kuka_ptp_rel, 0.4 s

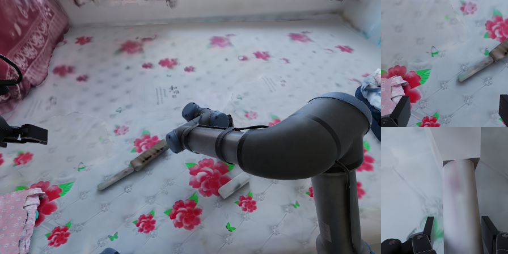R joints -58 -123 -95 -82 58 135, 586 -266 33, -7 -67 -74, -99 10 0, 50. L joints -44 -53 -110 -85 71 41, 368 368 413, 47 1 -88, 1 -100 0, 87. Camera -6 9 841, 67 -8 -74, -10 -99 2

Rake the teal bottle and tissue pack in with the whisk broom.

R: PTP_REL {A1 -0.34, A2 1.35, A3 -1.82, A4 -1.57, A5 1.96, A6 4.04}
R: GRIP(9.0)
